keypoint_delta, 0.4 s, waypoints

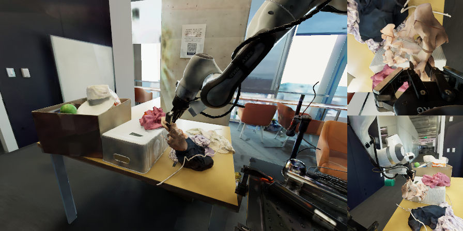R -3 250 638, -32 90 31, -56 9 -83, 33. Camera 503, 1 31 95, 100 -5 0

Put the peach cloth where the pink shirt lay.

R488590508466495480502489534
